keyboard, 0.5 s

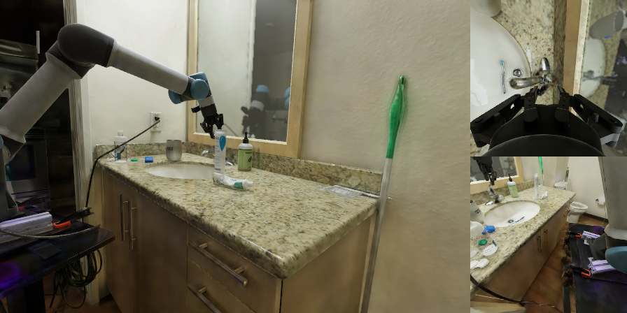R -93 63 1189, 30 91 28, 66 -41 62, 43. Camera 222, 1 15 99, 100 -4 0

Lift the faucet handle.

> f1 s1
